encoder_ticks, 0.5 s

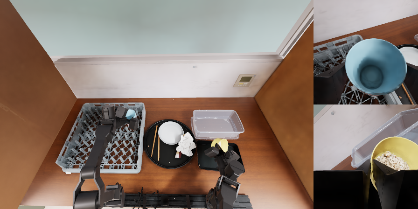R joints -26 27 3 12 -23 30, 259 -300 156, 98 -5 -20, -16 -81 -56, 2. L joints 5 79 63 -23 23 17, 402 214 236, 74 -33 -58, -40 -92 1, 73. Camera -58 19 899, 64 4 -77, 3 -100 -3
1749,2359,2084,2179,1786,2389,2,2101,2946,2763,1787,2307,2240,73

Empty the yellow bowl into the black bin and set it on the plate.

1745,2410,2087,2225,1775,2691,0,2101,2946,2763,1787,2307,2240,67
